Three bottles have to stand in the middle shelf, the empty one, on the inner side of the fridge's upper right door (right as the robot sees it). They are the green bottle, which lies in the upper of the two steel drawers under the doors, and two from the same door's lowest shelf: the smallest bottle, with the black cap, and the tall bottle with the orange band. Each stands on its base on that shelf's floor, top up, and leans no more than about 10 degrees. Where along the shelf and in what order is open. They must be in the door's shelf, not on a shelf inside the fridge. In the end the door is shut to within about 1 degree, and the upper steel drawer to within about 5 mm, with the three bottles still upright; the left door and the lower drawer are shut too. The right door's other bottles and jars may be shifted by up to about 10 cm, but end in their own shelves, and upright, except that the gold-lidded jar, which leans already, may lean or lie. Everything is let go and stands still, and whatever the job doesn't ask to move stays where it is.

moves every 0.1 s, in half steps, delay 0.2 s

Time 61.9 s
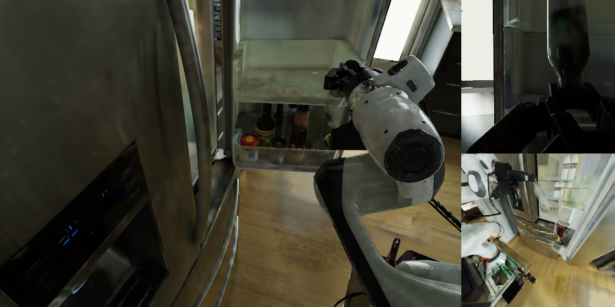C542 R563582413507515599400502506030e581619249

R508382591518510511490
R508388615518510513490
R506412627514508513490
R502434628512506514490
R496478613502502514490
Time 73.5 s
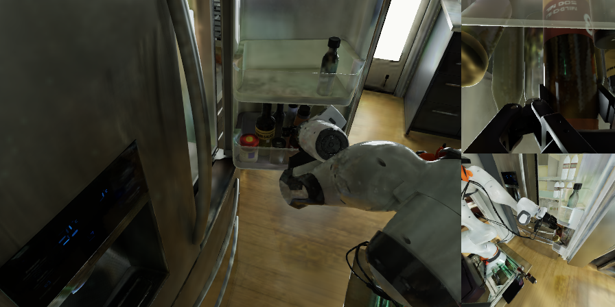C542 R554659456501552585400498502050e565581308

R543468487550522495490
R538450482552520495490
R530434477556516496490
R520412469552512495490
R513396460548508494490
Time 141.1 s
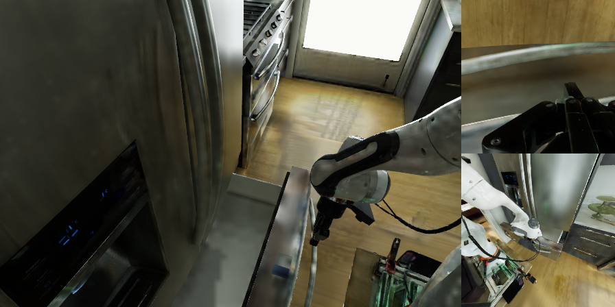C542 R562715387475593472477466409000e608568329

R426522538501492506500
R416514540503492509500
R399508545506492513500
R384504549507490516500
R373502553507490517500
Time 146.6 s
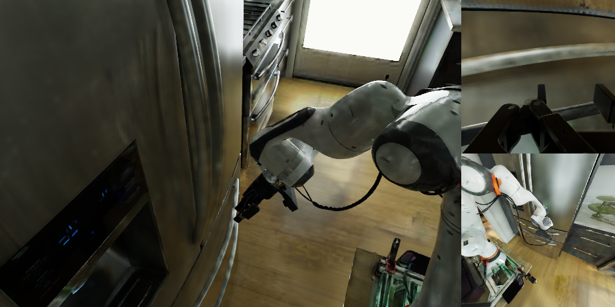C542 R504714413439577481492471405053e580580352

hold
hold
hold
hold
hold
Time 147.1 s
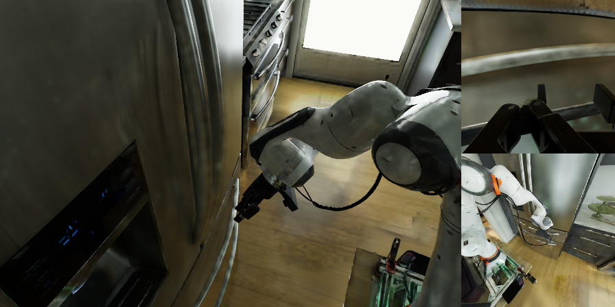C542 R505714413439577482492471405053e580580352

hold
hold
hold
hold
hold
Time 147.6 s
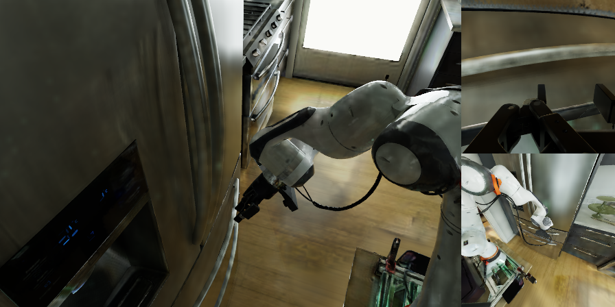C542 R505714413439577482492471405053e580580352

done
